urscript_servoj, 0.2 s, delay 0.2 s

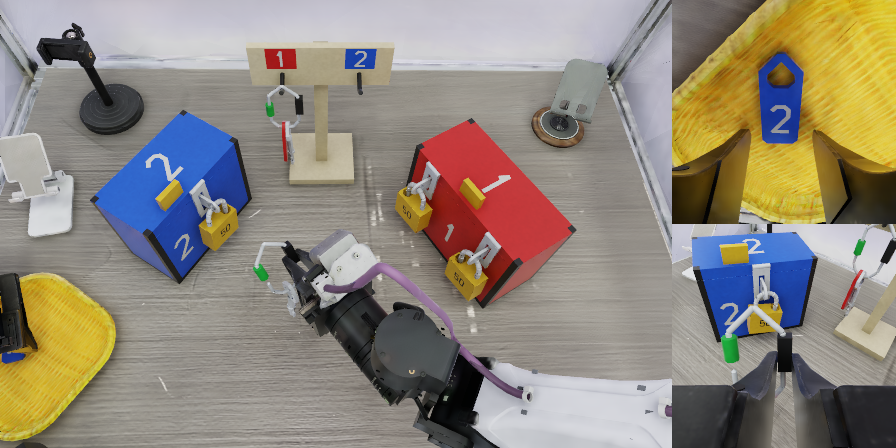R joints 63 86 30 55 25 -5, 250 33 186, 78 62 -1, 62 -78 8, 10. L joints 36 82 40 -33 5 19, 193 440 22, 25 7 -97, 28 -96 0, 51. Camera 5 0 720, 48 -2 -88, -1 -100 2
servoj([1.1069, 1.4978, 0.5293, 0.9529, 0.4421, -0.0840]) # right
rq_move(225) # right
servoj([0.6275, 1.4373, 0.6981, -0.5753, 0.0856, 0.3346]) # left
rq_move(105) # left

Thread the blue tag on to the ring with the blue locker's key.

rq_move(255) # right
servoj([0.6242, 1.4521, 0.6975, -0.5636, 0.0872, 0.3345]) # left
rq_move(103) # left
